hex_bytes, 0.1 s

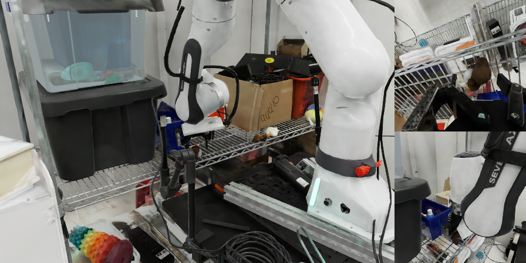R -10 526 1163, 3 96 29, -97 10 -23, 73. Camera 569, 0 37 93, 100 1 0

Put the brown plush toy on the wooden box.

7FF8008168008008002C1
